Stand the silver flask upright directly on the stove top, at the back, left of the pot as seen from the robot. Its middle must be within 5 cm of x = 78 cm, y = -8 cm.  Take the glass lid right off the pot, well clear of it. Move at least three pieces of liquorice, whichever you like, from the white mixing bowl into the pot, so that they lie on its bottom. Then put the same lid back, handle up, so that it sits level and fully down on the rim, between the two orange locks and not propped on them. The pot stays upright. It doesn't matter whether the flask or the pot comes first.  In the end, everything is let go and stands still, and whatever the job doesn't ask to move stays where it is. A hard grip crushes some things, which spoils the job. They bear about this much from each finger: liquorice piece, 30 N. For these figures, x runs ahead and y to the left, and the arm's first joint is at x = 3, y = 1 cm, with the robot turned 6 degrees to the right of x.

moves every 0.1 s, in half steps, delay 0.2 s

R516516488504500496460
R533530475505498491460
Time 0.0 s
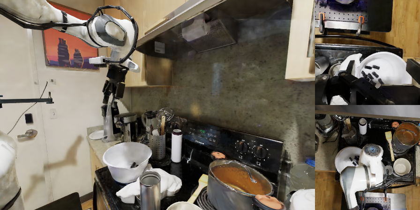C508 R450518380473596487433491573079e388459299

R551546460509498487460
R563556447512498484469
R567560439513496482478
R548544449510496485487
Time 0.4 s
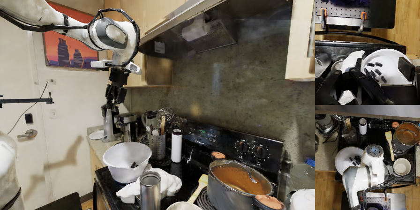C508 R455522378476597489432492573054e388460298

R545544449512496484500
R549544450512496481500
R560552444513496479500
R548544449510496482500
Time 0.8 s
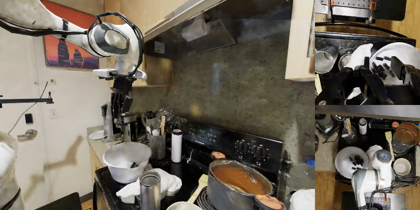C508 R463530372482598494432492573036e385461295

R549546448510496482500
R552548447510496482500
R560552444512494481500
R548542452509496484500
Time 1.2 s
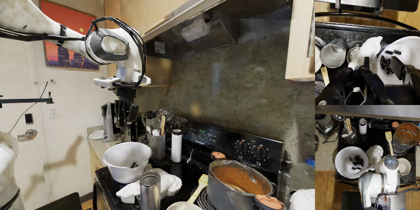C508 R471537366490599499431494572036e383462292

R549544450509496484500
R552546450510494482500
R559552446512494481500
R548542452509494484500
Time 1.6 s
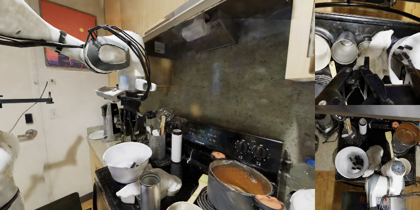C508 R479544361496600503430495571036e381463291

R545542452509496484500
R544538456509496484500
R543536458509496484500
R539532459508496485500
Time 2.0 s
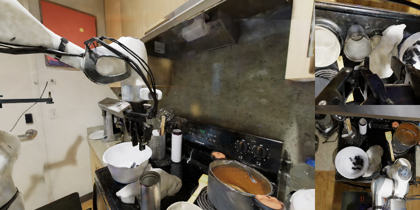C508 R486551355503600508429496570036e381463290

R535528464506496487500
R524518473504496490500
R521514476502496491500
R520512478501496493500
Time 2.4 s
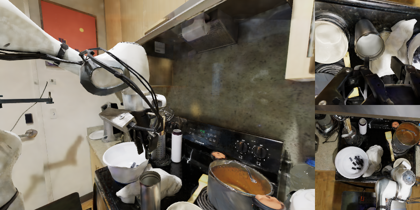C508 R491556351509599513429497570036e381463289

R520512478501496493500
R521514476501496493500
R521516476501496493500
R521516476501496493500
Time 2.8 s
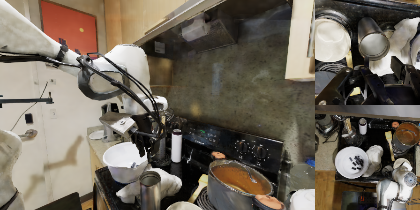C508 R493558349511598514428498570036e381463289

R520514478500496494500
R516510482498496496500
R513506485
R512504487
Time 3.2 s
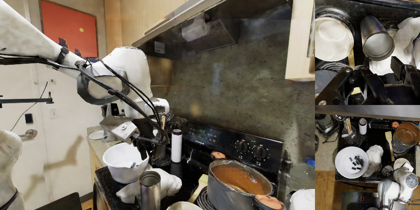C508 R495559348512598516428498569036e382463289

R512504487
R512502487
R508502488
R505502491
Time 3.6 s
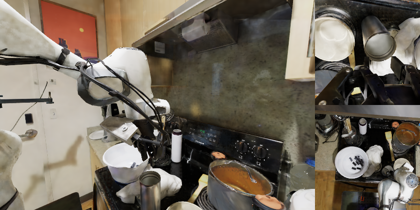C508 R496560347513598515427499569036e382463289

R503500497
hold
hold
hold
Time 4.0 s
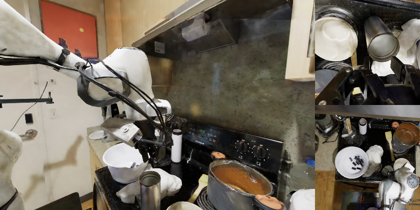C508 R497560346513598515427500568036e382463290

R507524507
R516548512
R524574516
R525588520
R523584526
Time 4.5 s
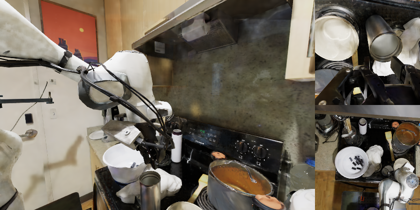C508 R498563346515598515427501568036e385462291

R517574526
R510562525
R507550522
R502536518
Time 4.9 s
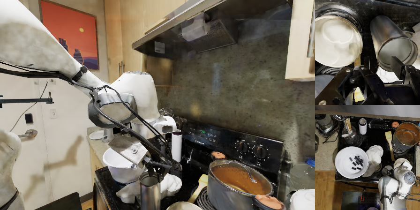C508 R502575347515598513427502568036e394459296

R500528518
R498522517
R495520517506502500500
R495520517504502501500
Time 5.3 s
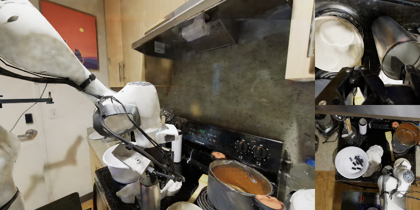C508 R503581347514598512427502568036e400458300

R493520517506502502500
R493520517506502502500
R494516516506502502500
R494510516
